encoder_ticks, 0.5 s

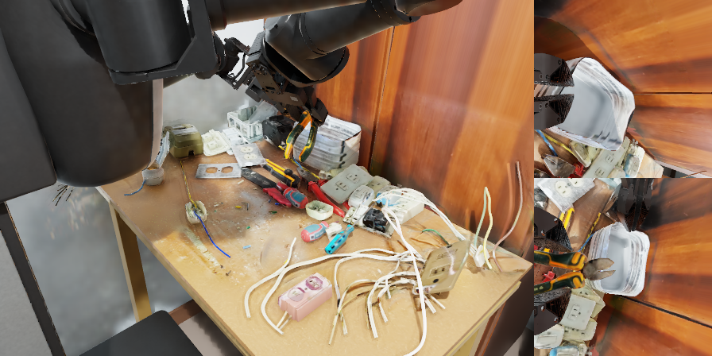R joints 76 -147 -56 -124 -127 -6 -59, 461 -18 183, 61 17 -78, 31 -95 3, 46. L joints -20 17 -9 -93 -11 39 -56, 579 119 112, 50 -66 -56, -80 -60 -1, 7. Camera -183 -643 595, 54 65 -53, 77 -64 0
2912,372,1412,635,606,1980,1381,46,1819,2239,1943,988,1927,2496,1411,7

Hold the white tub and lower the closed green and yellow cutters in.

2971,298,1396,726,689,1860,1331,28,1820,2239,1943,990,1927,2501,1411,6
